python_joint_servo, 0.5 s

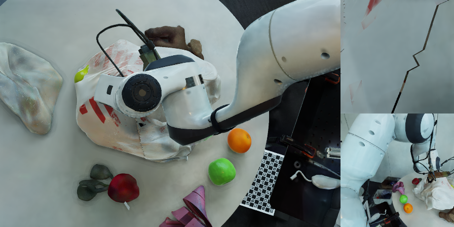R joints 13 39 8 -103 -29 152 -11, 657 225 124, 24 -7 -97, -78 58 -23, 71. Camera 472 361 1045, 7 -16 -98, -91 -41 0
arm.servo_j([0.219, 0.685, 0.137, -1.800, -0.511, 2.645, -0.198])
arm.gripper.move(0.071)

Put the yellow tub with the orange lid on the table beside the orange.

arm.servo_j([0.238, 0.851, 0.135, -1.610, -0.531, 2.645, -0.270])
